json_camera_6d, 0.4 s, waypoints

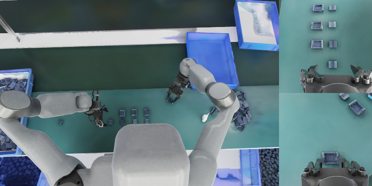R 213 48 1391, -19 65 74, -83 -51 23, 43. L -197 157 1261, 34 38 86, 3 91 -41, 89. Camera 1302, 0 -41 -91
{"right": {"position": [0.213, 0.048, 1.391], "rotation": [-0.522, 0.570, -0.635, -0.831, -0.507, 0.228], "gripper": 0.043}, "left": {"position": [-0.197, 0.157, 1.261], "rotation": [0.940, -0.163, -0.299, 0.028, 0.912, -0.410], "gripper": 0.089}}

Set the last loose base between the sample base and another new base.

{"right": {"position": [0.214, 0.047, 1.392], "rotation": [-0.522, 0.572, -0.633, -0.832, -0.505, 0.230], "gripper": 0.000}, "left": {"position": [-0.289, 0.155, 1.251], "rotation": [0.941, -0.173, -0.292, 0.040, 0.910, -0.412], "gripper": 0.089}}
